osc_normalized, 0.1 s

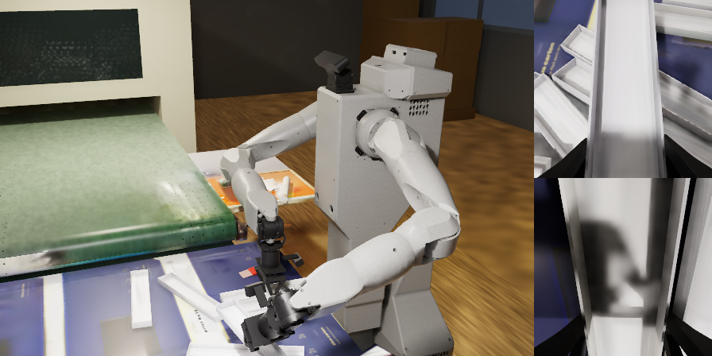R 406 218 16, 0 0 -100, -2 100 0, 55. L 563 596 135, 13 -65 -74, -98 -20 1, 55. Base. Camera 885 1661 936, -29 -89 -34, -95 31 0

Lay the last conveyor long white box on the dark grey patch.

[0.004, 0.009, 0.001, 0.000, 0.000, 0.000, -0.16, 0.000, 0.000, 0.000, 0.000, 0.000, 0.000, -0.11, 0.000, 0.000, 0.000]
